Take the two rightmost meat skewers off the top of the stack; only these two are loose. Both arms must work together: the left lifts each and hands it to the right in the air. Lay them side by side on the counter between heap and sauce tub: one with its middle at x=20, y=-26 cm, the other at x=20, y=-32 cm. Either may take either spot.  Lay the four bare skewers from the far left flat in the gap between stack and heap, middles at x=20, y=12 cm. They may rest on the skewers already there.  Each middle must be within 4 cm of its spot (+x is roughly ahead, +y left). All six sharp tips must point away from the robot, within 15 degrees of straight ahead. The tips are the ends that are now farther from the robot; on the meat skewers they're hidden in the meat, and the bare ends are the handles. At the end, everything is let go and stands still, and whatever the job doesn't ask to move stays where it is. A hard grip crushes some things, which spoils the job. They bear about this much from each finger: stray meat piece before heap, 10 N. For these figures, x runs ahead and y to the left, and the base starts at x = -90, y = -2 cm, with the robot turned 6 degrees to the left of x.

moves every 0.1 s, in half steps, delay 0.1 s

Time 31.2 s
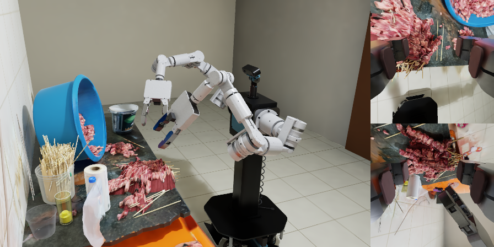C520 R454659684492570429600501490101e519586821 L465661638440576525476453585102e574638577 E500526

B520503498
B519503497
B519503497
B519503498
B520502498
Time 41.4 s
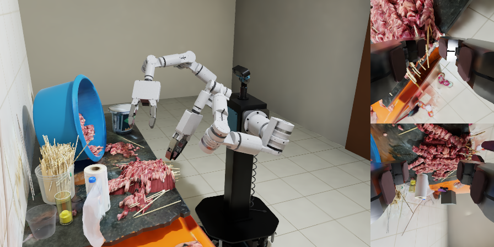C520 R438659680491570429599501489101e506586816 L480696652452586483546541579035e539635597 E500526

hold
hold
hold
hold
hold
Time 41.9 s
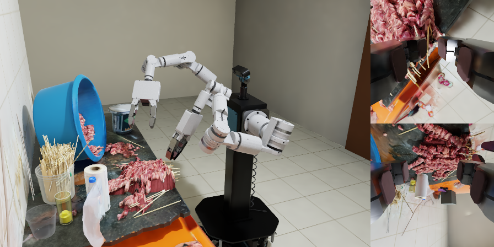C520 R438659680491570429599501489101e506586816 L480696652452586483546541579037e539635597 E500526

hold
hold
hold
hold
hold
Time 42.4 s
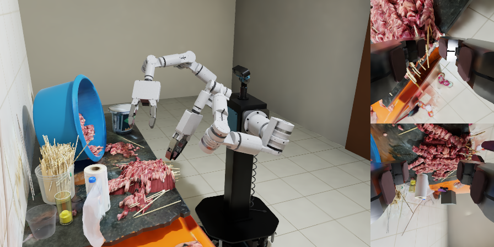C520 R438659680491570429599501489101e506586816 L480696652452586483546541579035e539635597 E500526

hold
hold
hold
hold
hold
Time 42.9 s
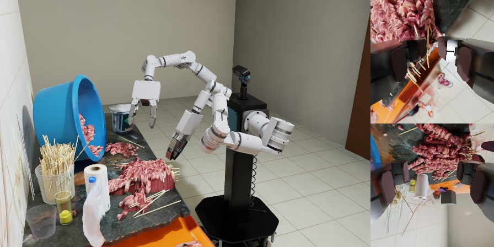C520 R438659680491570429599501489101e506586816 L480696652452586483546541579037e539635597 E500526

hold
hold
hold
hold
hold
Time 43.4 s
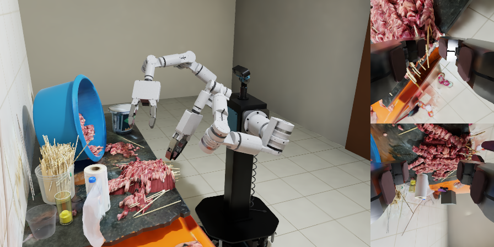C520 R438659680491570429599501489101e506586816 L480696652452586483546541579036e539635597 E500526

hold
hold
hold
hold
hold
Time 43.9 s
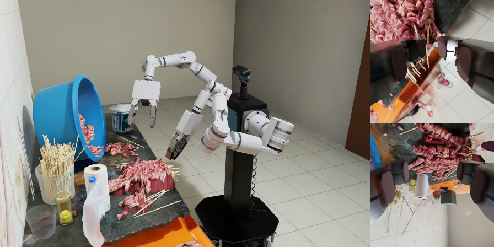C520 R438659680491570429599501489101e506586816 L480696652452586483546541579034e539635597 E500526

hold
hold
hold
hold
hold
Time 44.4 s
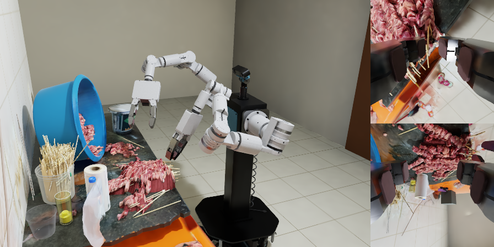C520 R438659680491570429599501489101e506586816 L480696652452586483546541579037e539635597 E500526

hold
hold
hold
hold
hold
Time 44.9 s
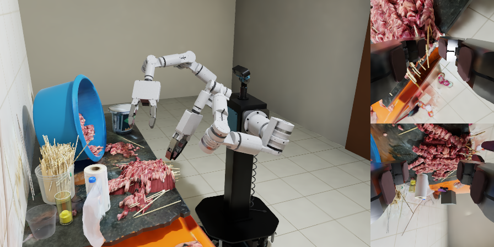C520 R438659680491570429599501489101e506586816 L480696652452586483546541579034e539635597 E500526

hold
hold
hold
hold
hold
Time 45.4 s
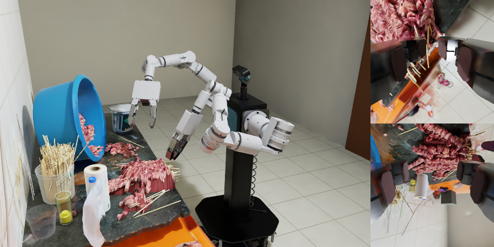C520 R438659680491570429599501489101e506586816 L480696652452586483546541579037e539635597 E500526

hold
hold
hold
hold
hold
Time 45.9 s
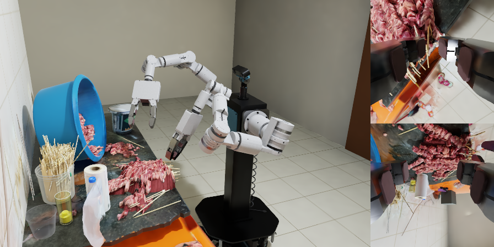C520 R438659680491570429599501489101e506586816 L480696652452586483546541579034e539635597 E500526

hold
hold
hold
hold
hold
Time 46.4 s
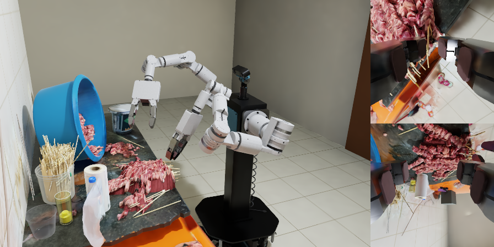C520 R438659680491570429599501489101e506586816 L480696652452586483546541579037e539635597 E500526

hold
hold
hold
hold
hold
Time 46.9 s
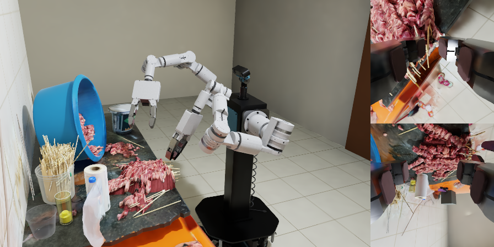C520 R438659680491570429599501489101e506586816 L480696652452586483546541579035e539635597 E500526

hold
hold
hold
hold
L490504493500500500492
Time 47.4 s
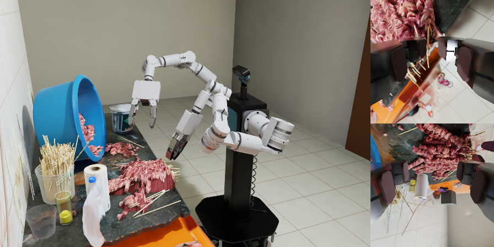C520 R438659680491570429599501489101e506586816 L480696652452586483546541579037e539635597 E500526

L481510486500498500491
L480512484
L490508491
L493514494
L489520495e491528504
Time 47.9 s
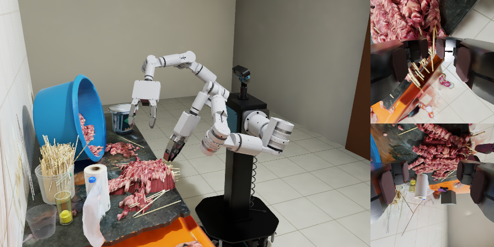C520 R438659680491570429599501489101e505586816 L476698649452586482544541580024e539638596 E500526

L487524494e490532505
L488524497
L492516498
L498508499498500499488
L500500500500500500488 B500500500
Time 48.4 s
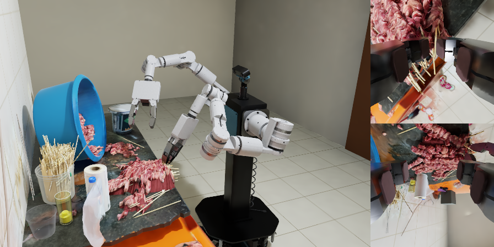C520 R438659679491570429599501489101e505586816 L473700647451585481543542580014e539642595 E500526

L500500500500500500505
hold
hold
hold
hold
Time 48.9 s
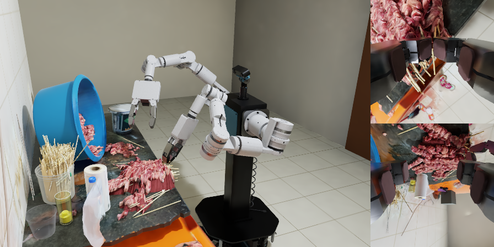C520 R438659679491570429599501489101e505586816 L473700647451585482544542580014e538642595 E500526

hold
L500500500500500500507
hold
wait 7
L496496501
L493490502
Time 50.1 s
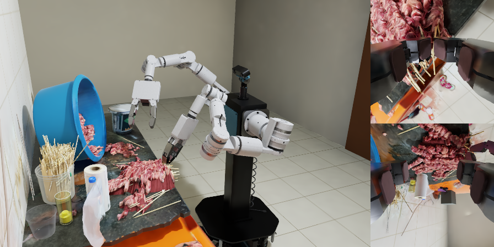C520 R438659679491570429599501489101e505586816 L473701647451585482543542580014e538641596 E500526

L490482505
L490476505
L490474505
L488472505e495492515
L490472505e493494517
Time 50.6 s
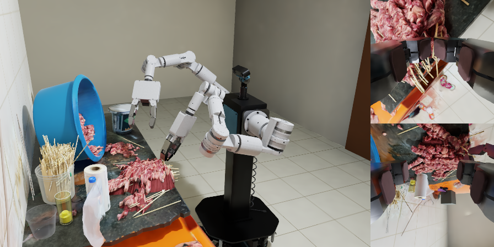C520 R438659679491570429599501489101e505586816 L471696648452586482544542580014e538639598 E500526

L492478506
L495488503
hold
hold
hold
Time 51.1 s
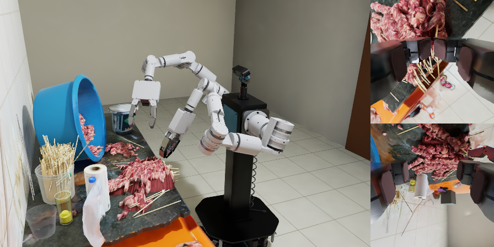C520 R438659679491570429599501489101e505586816 L470693649452586482544542580014e538637599 E500526

L495492503505500497500e503496497
L483470509516502494500e510486486
L466442515529506492500e518474474
L458418517538508492500e524468469
L460412515537506496500e522470475
L472434510525504499500e515478484
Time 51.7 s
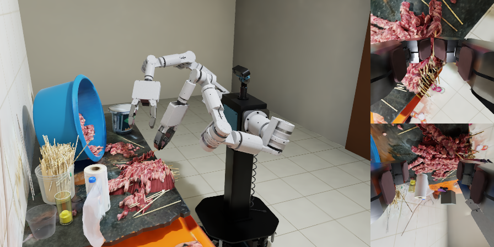C520 R438659679491570429599501489101e505586816 L461677653456590506551519584014e541633595 E500526

L489470503510502501500e506490493
L498492499
hold
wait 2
L491492503502498499500
L484484506505498497500
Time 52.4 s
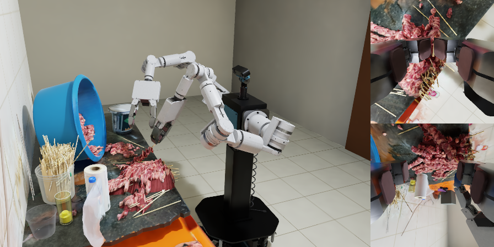C520 R438659679491570429599501489101e505586816 L460673653457589511551514585014e542630594 E500526

L482480505507498498500
L481478507507498498500
L481480507505496497500
L486484506505498497500
L484486506504498499500
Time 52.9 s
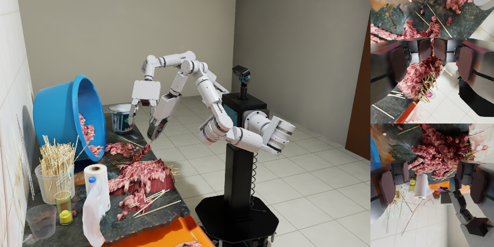C520 R438659679491570429599501489101e505586816 L455668655458590515549508587014e542627598 E500526

L479484508504494499500
L478484510504494499500
L478484510504496499500
L478484510504496499500
L485488508504496499500
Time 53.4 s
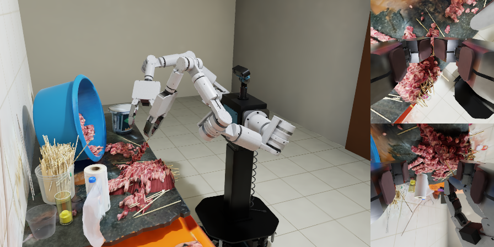C520 R438659679491570429599501489101e505586816 L449664657459589518546504589014e541623603 E500526

L485490508504496501500
L479488508504496501500
L476488510504496501500
L476488510504494501500
L477488508503494503500
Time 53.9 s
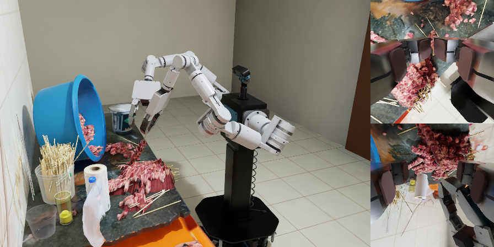C520 R438659679491570429599501489101e505586816 L444661660457588520542500591014e541621608 E500526

L476488510
L476490510501498502500
L478490512
L481492509501498502500
L485494508
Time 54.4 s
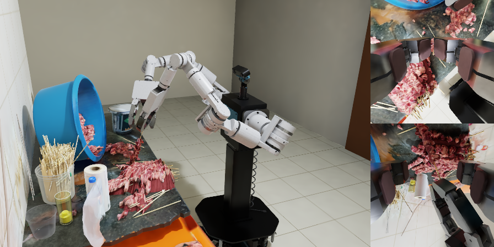C520 R438659679491570429599501489101e505586816 L438658662454587520540500592014e540618613 E500526

L491486502
L494476498501500502500
L495470496
L495472496501500502500
L495472496
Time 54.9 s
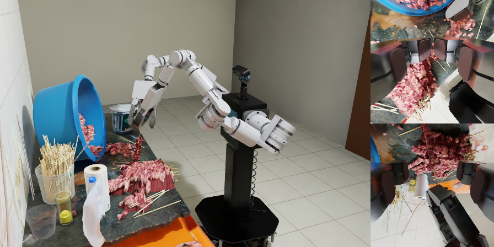C520 R438659679491570429599501489101e505586816 L436653661453586520539500592014e541615616 E500526

L495472496501500502500
L497472497e509482505
L499486498
L499496498e502500494
hold
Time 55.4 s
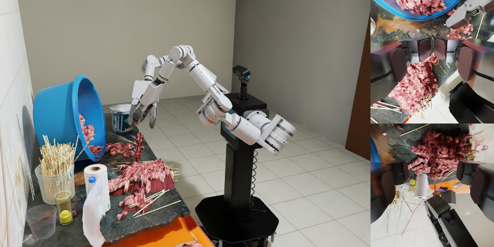C520 R438659679491570429599501489101e505586816 L435648661451585521539500592014e543611619 E500526

hold
R500510494498500499470
R498520487500500500470
R500526485501500498507
R501524484
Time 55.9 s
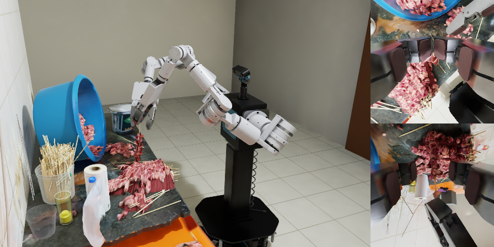C520 R437661678491570429599501488071e504587815 L435648661451585521539500592014e543611619 E500526

R500526485
R501526484500500500505
R500520485
R500520487
R500524485
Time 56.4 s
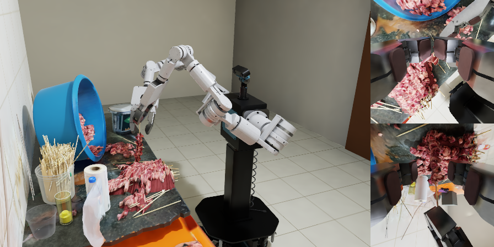C520 R436667674491570429599501488068e502589813 L435648661451585521539500592014e543611619 E500526

R501526484500500500505
R501524484
R500524485
R500522485
R501522488
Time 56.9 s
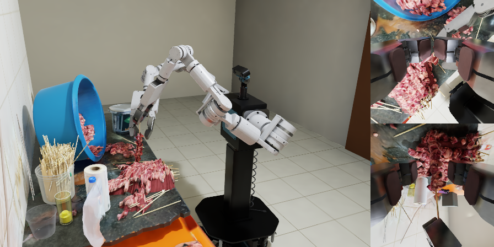C520 R436673670491570429599501488073e501591810 L435648661451585521539500592014e543611619 E500526

R502514492
R500512494
R498512491
R501514490
R500514492
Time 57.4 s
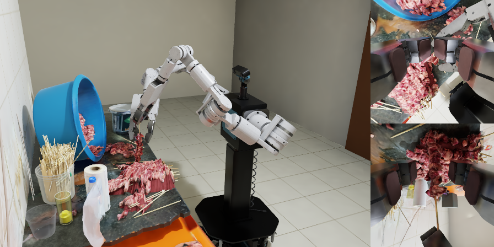C520 R436677668491570429599500488071e500593809 L435648661451585521539500592014e543611619 E500526

R500512492
R500510494500500500505
R502510494
R502510494
R502508494
